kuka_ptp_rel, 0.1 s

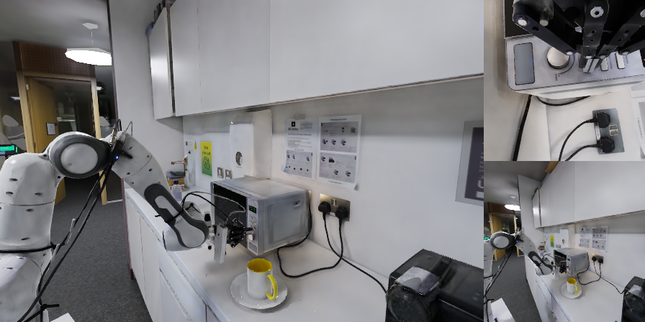R joints -28 13 16 -129 -161 132 81, 681 -195 126, 89 -44 -10, 4 -13 99, 0. Camera -57 -754 548, 77 62 -14, 63 -78 -1

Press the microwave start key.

GRIP(0.0)
